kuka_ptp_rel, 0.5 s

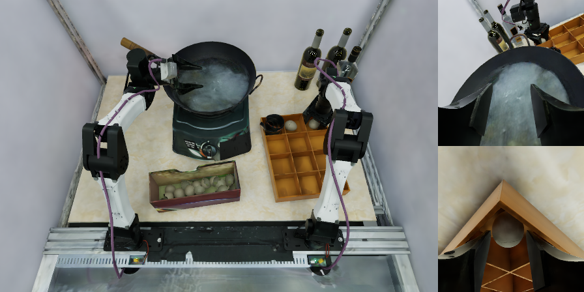R joints -9 130 108 -58 7 32, 448 -377 28, 14 -14 -98, -67 -74 1, 50. L joints -8 116 93 27 78 25, 484 71 284, 5 -100 2, -88 -6 -47, 57. Camera -154 -25 959, 48 3 -88, 0 -100 -4

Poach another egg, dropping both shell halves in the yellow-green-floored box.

R: PTP_REL {A1 -0.04, A2 -0.34, A3 -0.82, A4 0.20, A5 0.13, A6 -0.20}
R: GRIP(28.8)
L: GRIP(57.4)
